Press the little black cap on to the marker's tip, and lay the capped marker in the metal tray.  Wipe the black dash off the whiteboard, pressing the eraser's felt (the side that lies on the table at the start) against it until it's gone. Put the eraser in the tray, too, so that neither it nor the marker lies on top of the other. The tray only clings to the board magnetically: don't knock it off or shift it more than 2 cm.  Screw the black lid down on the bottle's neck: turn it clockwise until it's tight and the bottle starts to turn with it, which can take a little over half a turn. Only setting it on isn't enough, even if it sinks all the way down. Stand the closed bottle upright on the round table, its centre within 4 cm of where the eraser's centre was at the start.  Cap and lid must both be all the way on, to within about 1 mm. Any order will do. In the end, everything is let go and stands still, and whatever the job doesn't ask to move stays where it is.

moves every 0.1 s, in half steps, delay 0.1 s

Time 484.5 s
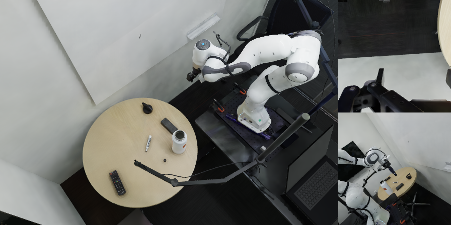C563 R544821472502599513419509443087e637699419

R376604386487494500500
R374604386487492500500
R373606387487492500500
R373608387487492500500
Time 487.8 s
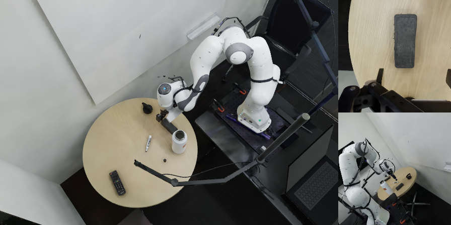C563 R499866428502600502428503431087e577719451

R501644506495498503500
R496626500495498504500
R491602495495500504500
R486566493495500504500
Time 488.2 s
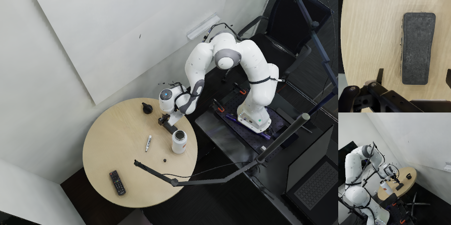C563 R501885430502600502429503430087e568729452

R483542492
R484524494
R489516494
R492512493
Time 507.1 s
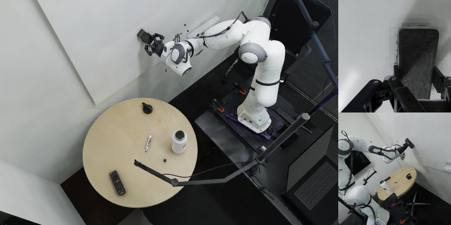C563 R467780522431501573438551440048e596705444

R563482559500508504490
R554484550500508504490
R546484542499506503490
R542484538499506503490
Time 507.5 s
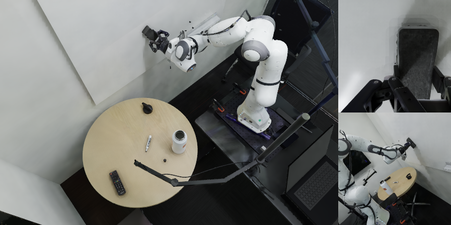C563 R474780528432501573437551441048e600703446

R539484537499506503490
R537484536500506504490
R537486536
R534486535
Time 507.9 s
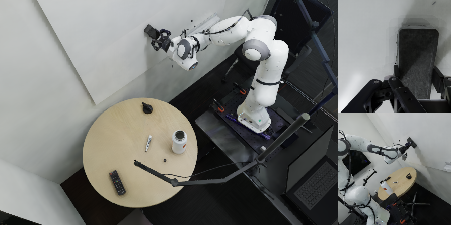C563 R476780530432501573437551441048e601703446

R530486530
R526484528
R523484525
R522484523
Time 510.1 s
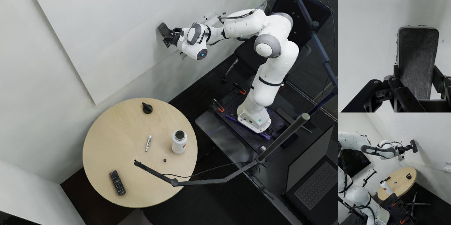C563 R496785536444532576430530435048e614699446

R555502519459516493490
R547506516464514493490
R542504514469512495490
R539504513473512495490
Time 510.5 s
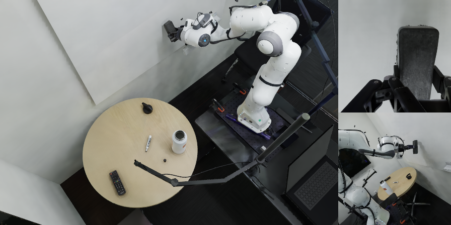C563 R506786540453552571424516437048e619698447

R542506509475512494490
R544510508475510494490
R547512507473510495490
R550512508474512497490
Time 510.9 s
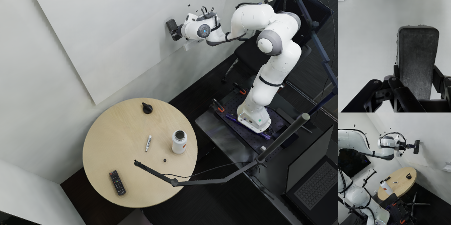C563 R510787543458563565419507441048e620698448

R552512507474512497490
R554512506475512498490
R554514508473514499490
R556516507471516500490
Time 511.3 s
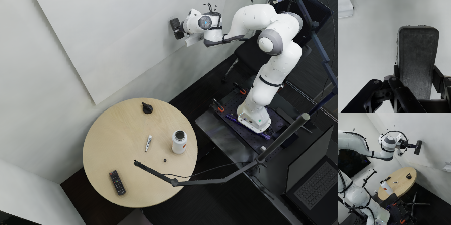C563 R515788547462571560415500447048e621698448

R559518508468520502490
R561522509464522503490
R566524513461526507490
R568528517460530510490
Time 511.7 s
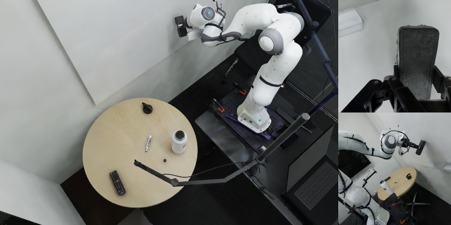C563 R522789553465577554410488459048e623698449

R572530526459536517490
R571530533457542522490
R568532541461548529490
R562534548464552532490
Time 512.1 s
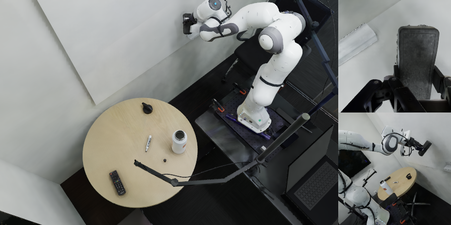C563 R531791560467582547406474479048e623698450

R555534552470554534490
R549534557474556534490
R543532559476556533490
R544532561476556533490
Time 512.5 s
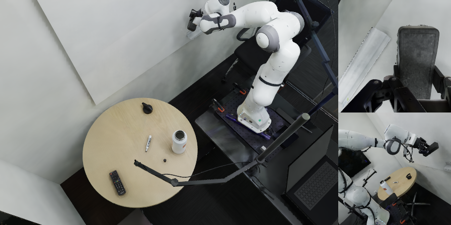C563 R542794570465582545411455512048e622698451

R540528558479552530490
R538526557480548529490
R527522545484538523490
R521520535485530520490
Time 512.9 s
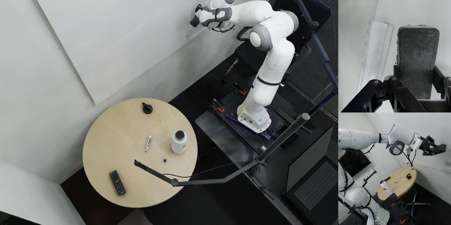C563 R551797581464580548430443544048e616700455

R507518521488520517490
R501516511489516514490
R495514503492510511490
R492514497491506509490
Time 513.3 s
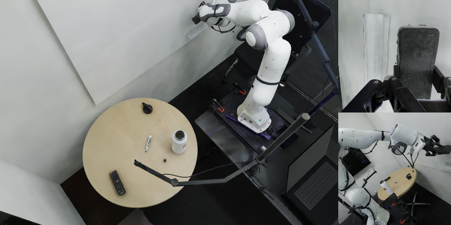C563 R555798586465579550441440554048e613701457

R489512494493504508490
R488512492492502506490
R486512489494500505490
R485512487494500505490
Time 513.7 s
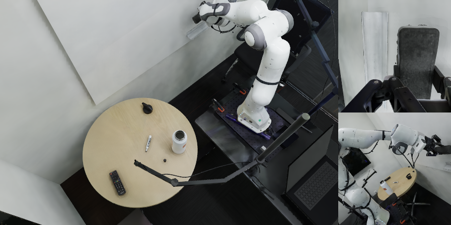C563 R555798587465579550443440556048e612702457

R485512487494500505490
R487512486494500505490
R490510489493498503490
R494506492
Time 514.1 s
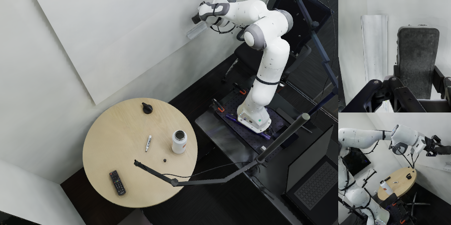C563 R554799587464579549445440557048e611702457

R497502495
hold
hold
hold
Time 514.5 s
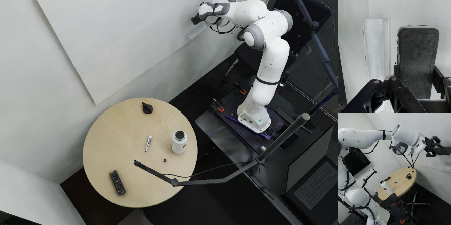C563 R554799586464580547445440558048e611702458

hold
hold
R511506508
R520514519
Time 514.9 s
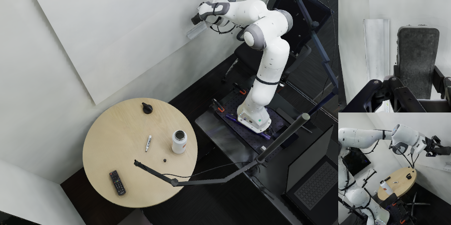C563 R554800586463580547444441558048e611702458

R543530540498500496490
R558546559497502495490
R582566586494502492490
R597582605493502490490
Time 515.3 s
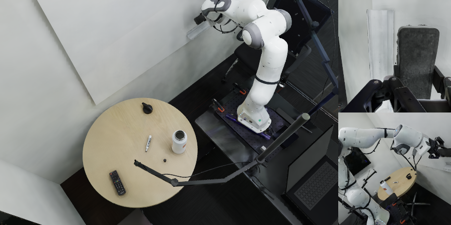C563 R559802589463581546444441558048e610703460

R608592619493502490490
R611598625493500490490
R584596609495500489490
R557594590496500491490
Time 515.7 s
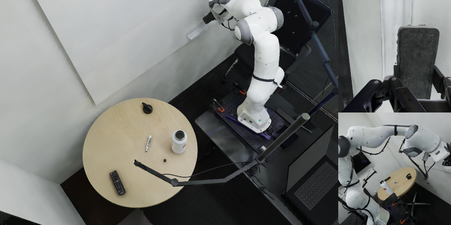C563 R578815605466584542442446561048e605710473

R523580564499500494490
R502568543
R495550527
R496536520
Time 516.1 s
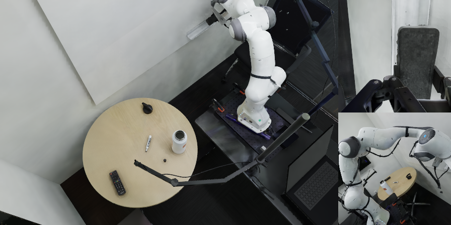C563 R583827613468586540441448562048e602719484

R500524515
R504518514
R505514511
R506512508
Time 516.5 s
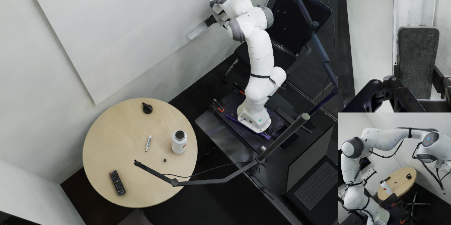C563 R582831615467586540441448562048e601721486

R506510508
R506508508
R508508507
R508506507
R510506507
R507506506
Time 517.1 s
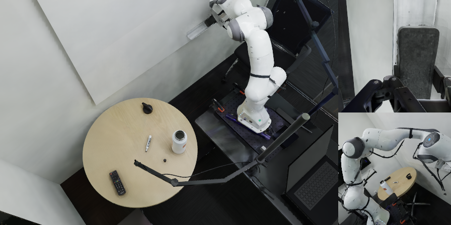C563 R582831615467585540441448562048e601722487

R504504505
hold
hold
hold
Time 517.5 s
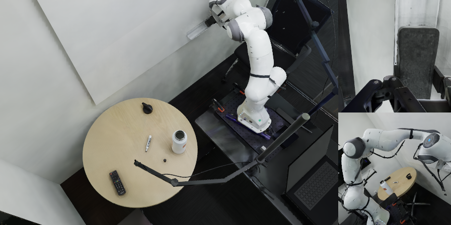C563 R582832616469585541440448562048e601722487

R500498500500500500514
R499500498500500500509
R501500497498500501509
hold
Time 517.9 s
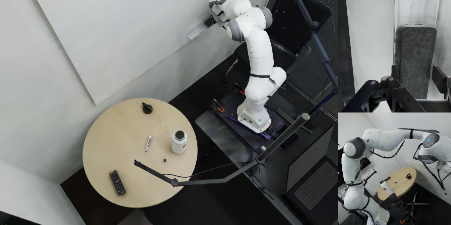C563 R582832616469585542440448561056e601722487

hold
hold
hold
hold
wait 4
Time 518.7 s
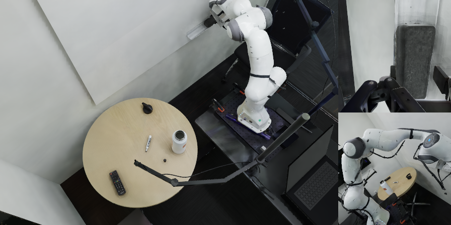C563 R582832616469585541441448562057e601722487

hold
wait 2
R506484493
R511470486
R520440467
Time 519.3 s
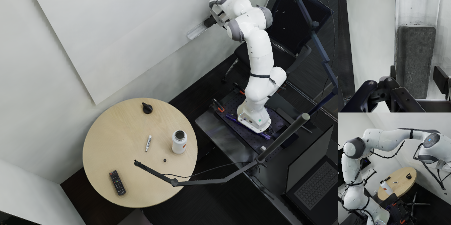C563 R582832616468586541441448562057e601722487

R530416446501498497500
R509408401502484490500
R483410358506468484500
R440440327507454477500
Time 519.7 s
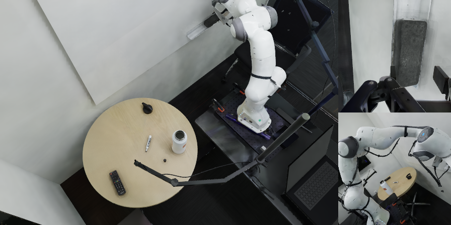C563 R585822612470586541436450558057e605716481

R414468315511444471500
R404492313513436467500
R405504319517434466500
R417506336516436468500
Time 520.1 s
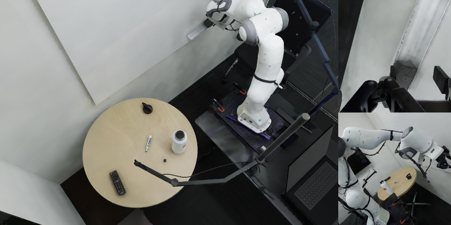C563 R573816591471588537419457539057e609706467

R426502349516440473500
R434498368516448477500
R439494378515454480500
R439494387514456482500
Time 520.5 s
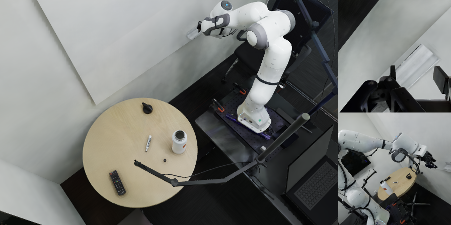C563 R559818569475591533404472507057e614701457

R438494390512458483500
R431496384511454482500
R424498379513452481500
R414504363511444477500
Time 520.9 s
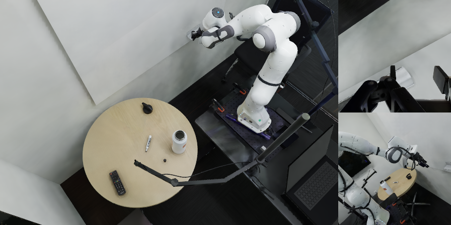C563 R548819552479592533403486479057e619699452

R408508351512440474500
R408514344511436471500
R409516342510434469500
R413522342510434469500
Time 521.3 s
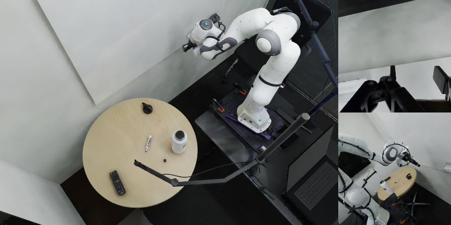C563 R533821530482593533415502448057e619698448

R415526345510432469500
R417532349509430467500
R417538351509426467500
R415548356511424466500
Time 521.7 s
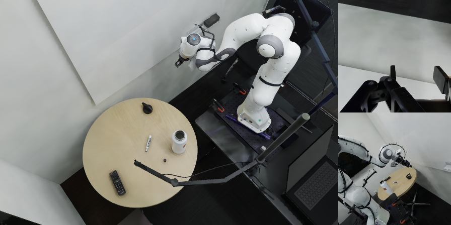C563 R519825505485594532438516423057e615698445

R412556358510424464500
R413564360508424465500
R413568360506422466500
R414574359506422466500
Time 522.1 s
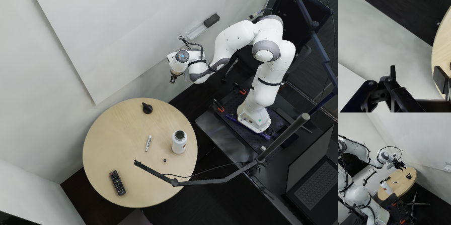C563 R508832481489595531475527407057e606701442

R416578358506422466500
R418584357505422467500
R418588357505424467500
R421592358502424466500
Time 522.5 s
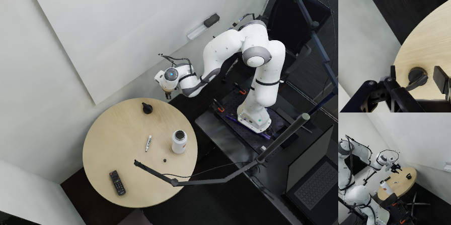C563 R498842458493595529516530406057e593706439

R423596357502424466500
R423598357502424466500
R422602356502424466500
R421602354503424468500
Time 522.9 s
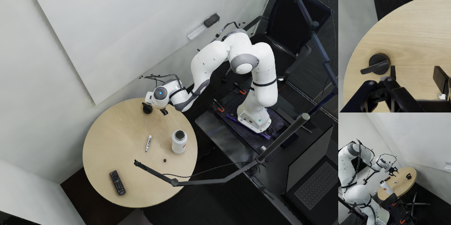C563 R489854436498596528554525419057e579715436

R420604352503422468500
R420606352502424466500
R421608349502424466500
R429596370500434471500
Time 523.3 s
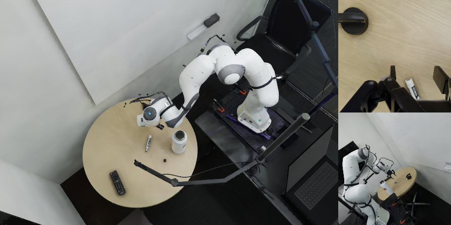C563 R480866414503596529583514446057e566730430

R437586393500444476500
R451570423501458482500
R460554443500468487500
R471542461502476490500
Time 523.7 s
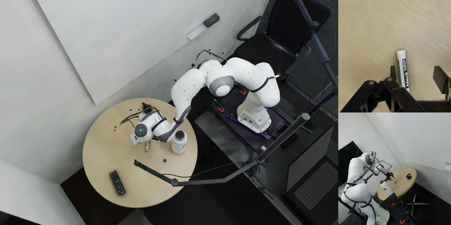C563 R472876398506595530595504469057e557745424

R479532468501480493500
R486528474502484495500
R491524476502486495500
R497522479502488495500
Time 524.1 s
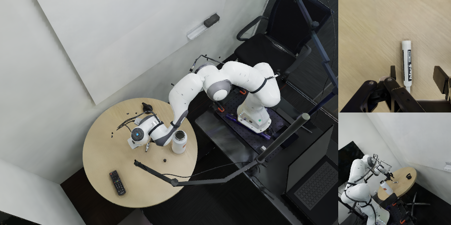C563 R469878395507595530597501475057e555752422

R499520483501490497500
R500518487501492497500
R503518488501492497500
R503516488501492497500
